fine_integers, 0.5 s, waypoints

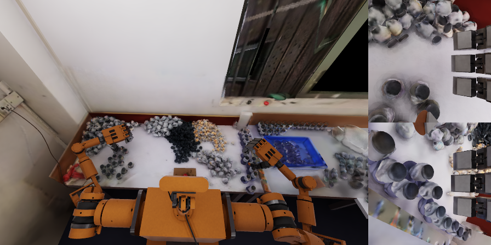R 405 -468 130, 1 18 -98, -99 16 2, 54, tips -133 -48 135, -154 -112 133, -130 -139 131, -107 -165 118. L 517 500 96, 1 35 -94, 99 -12 -3, 53, tips -134 58 130, -147 119 129, -122 145 128, -96 169 117. Camera -122 -3 1133, 65 1 -76, 3 -100 1
40490,-46750,13011,-19427,22991,2062,5391,-13274,-4836,13518,-15441,-11185,13303,-13042,-13938,13063,-10734,-16503,11780,51710,49993,9646,-21433,-18954,-3515,5290,-13371,5785,13022,-14671,11863,12883,-12190,14526,12797,-9641,16910,11665

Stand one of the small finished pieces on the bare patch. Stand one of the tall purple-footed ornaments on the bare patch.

28939,-46863,13058,-25880,18202,-291,5313,-13283,-4837,13515,-15434,-11180,13305,-13042,-13939,13063,-10708,-16481,11783,51710,49989,9650,-21432,-18952,-3520,5178,-13374,5835,12981,-14633,11829,12886,-12115,14455,12805,-9598,16865,11669
